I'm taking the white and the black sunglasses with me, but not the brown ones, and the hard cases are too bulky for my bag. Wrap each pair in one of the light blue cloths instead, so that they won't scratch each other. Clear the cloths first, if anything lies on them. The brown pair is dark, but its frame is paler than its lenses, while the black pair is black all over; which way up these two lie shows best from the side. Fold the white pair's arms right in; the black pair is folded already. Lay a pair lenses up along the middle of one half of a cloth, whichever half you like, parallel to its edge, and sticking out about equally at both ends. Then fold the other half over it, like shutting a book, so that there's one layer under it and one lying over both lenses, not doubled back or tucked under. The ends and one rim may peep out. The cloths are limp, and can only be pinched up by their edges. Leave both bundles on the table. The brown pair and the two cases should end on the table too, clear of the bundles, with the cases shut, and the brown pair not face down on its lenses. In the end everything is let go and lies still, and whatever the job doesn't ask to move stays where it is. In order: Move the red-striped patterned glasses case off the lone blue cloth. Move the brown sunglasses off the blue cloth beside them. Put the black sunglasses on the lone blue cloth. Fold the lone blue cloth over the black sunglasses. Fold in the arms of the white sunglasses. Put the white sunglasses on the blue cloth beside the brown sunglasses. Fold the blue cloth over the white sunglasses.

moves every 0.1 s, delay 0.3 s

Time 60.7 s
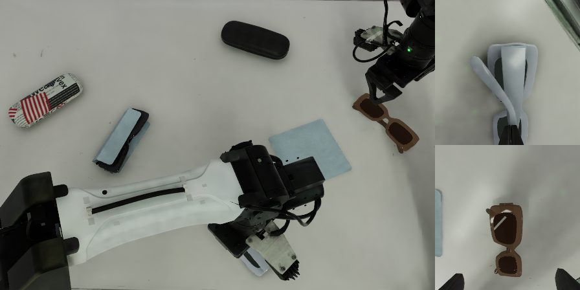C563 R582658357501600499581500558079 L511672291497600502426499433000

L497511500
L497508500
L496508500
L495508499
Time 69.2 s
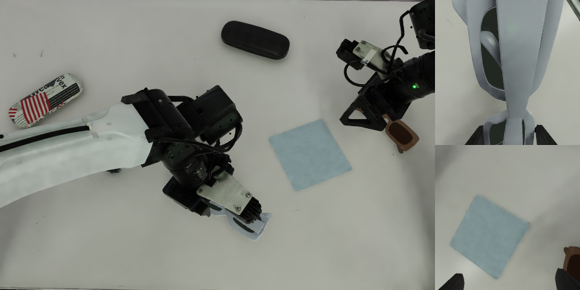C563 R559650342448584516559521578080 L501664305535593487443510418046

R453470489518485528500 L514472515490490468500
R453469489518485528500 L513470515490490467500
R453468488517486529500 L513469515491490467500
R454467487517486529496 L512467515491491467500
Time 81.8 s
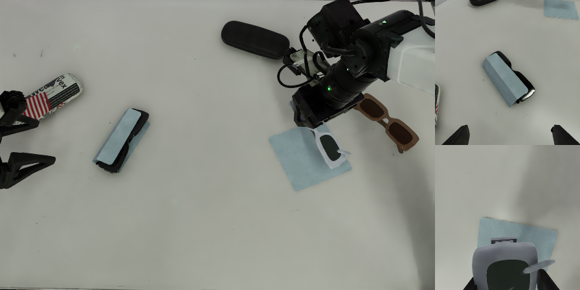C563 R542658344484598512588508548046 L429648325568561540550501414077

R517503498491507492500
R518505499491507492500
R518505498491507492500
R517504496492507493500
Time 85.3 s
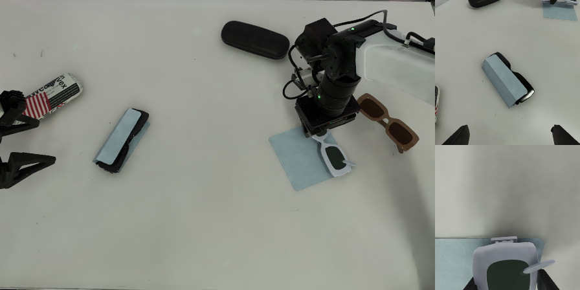C563 R550676346501600500593499536046 L429647325569560540550501413077

hold
hold
hold
hold
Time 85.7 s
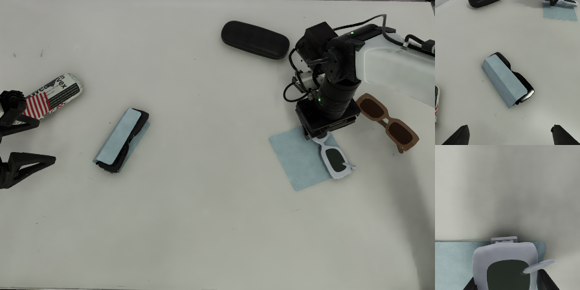C563 R551677346501600500594499535046 L429647325569560540550501413077

hold
R500500499499500500516
R500500499499500500516
R500500499499500500512
hold
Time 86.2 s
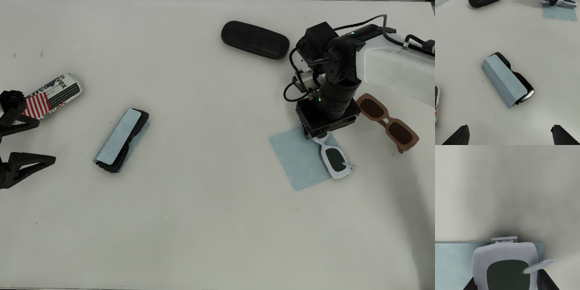C563 R551677346501600500594499535048 L429647325569560540550501413077

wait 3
R500498501
R499490501
R499482501
R499474501
R499469501
R500466500
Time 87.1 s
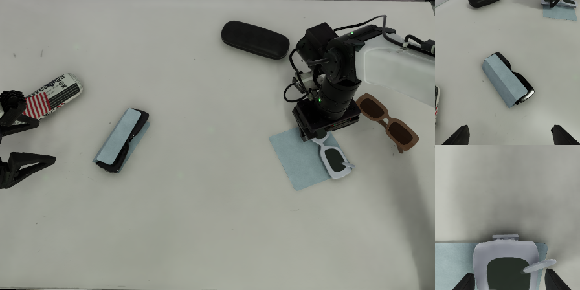C563 R551677345501600499594499535060 L429647325569560540550501413077

R500463499
R489470489501500500495
R477477479502500501495
R473483475502500501492
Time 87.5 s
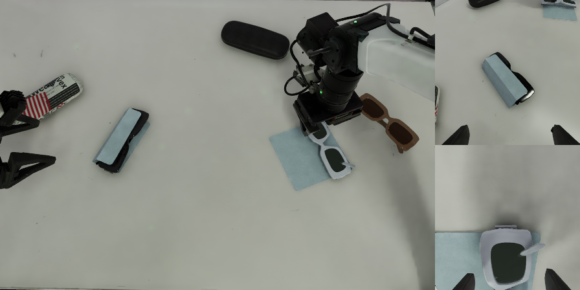C563 R550671346502600498594499535060 L429647325569560540550501413077

R464485469503500501492
R461486469504500502492
R466488473504502502492
R469493478504502502492
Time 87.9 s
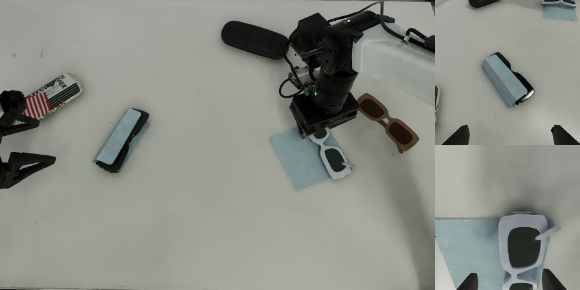C563 R545670340503600496593498536051 L429647325569560540550501413077

R473497483505503503492
R477499486505503503492
R483503491505502503492
R488503497505502503493
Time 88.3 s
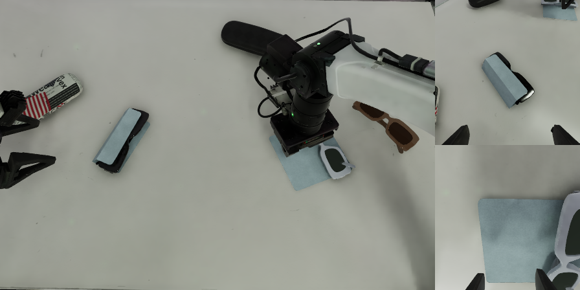C563 R536671332504600496593498537040 L429647325569560540550501413077

R492503501505501503500
R493503501504501503500
R494503501504501502500
R494504500503501502500
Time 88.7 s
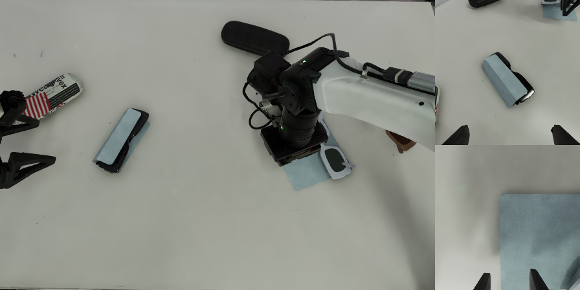C563 R533675329504600497593498536031 L429647325569560540550501413077

R495505499
R495507499
R496506498
R496505498
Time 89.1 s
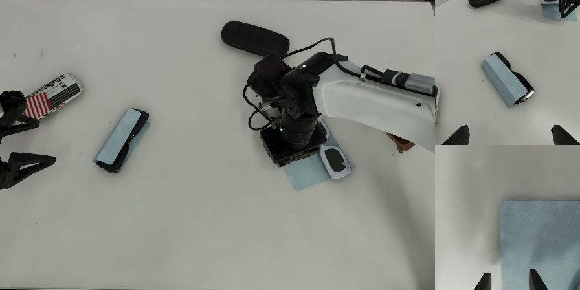C563 R533677330503600498594498535031 L429647325569560540550501413077

R497504497
R497503496
R497503496
R497502496
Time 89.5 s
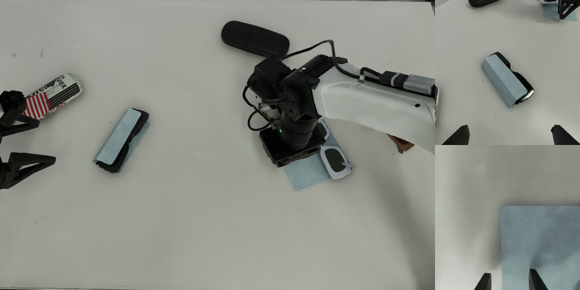C563 R532677330502600499594499535031 L429647325569560540550500413077

R497501497
R497501497
R498500499
hold
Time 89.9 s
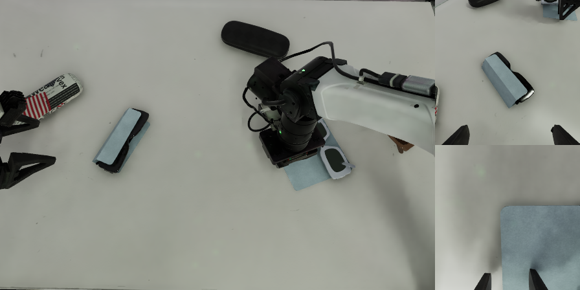C563 R532678330502600499594499535031 L429647325569560540550500413077

R500498501
R500498501
R500498501
R500498501
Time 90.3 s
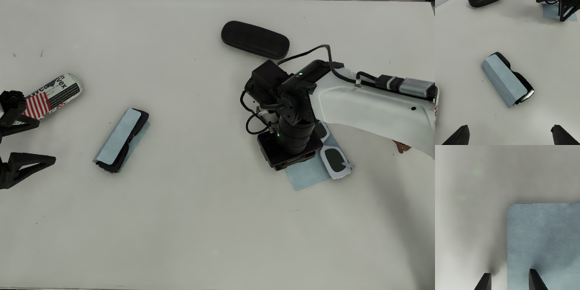C563 R532679329502600499594499535031 L429647325569560540550500413077

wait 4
R500498501500500500495
R500498501500500500495
R500498501501500500490
R499498502501500500490
R499498502501500500490
R499498501501500501491
R499499501501500501492
